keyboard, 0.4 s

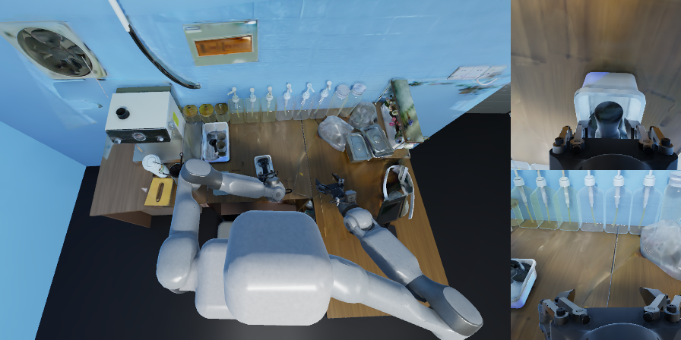R 339 1064 368, -20 58 79, 97 0 24, 89. L 56 1195 442, -7 80 59, -98 5 -19, 48. Camera 1276, 0 94 35, 100 0 0

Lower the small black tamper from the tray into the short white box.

L> a1 f30 w3 x45
